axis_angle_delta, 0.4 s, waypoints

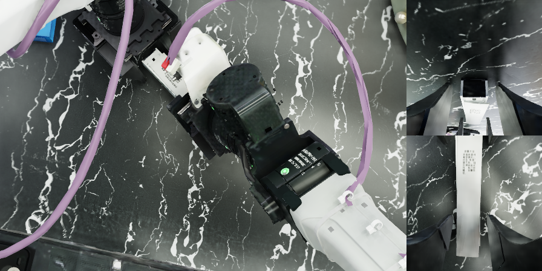R 275 16 41, 39 58 -72, 83 -56 0, 44. L 334 108 14, -8 -10 -99, 83 -55 -1, 52. Camera 143 -9 767, 13 3 -99, 22 -98 0

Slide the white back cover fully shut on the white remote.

right position: 0.2 0.2 -1.1; rotation: 0.59 -0.32 0.75 0.6; gripper: 4.4
left position: 0.0 0.0 0.2; rotation: -0.43 -0.61 -0.66 0.2
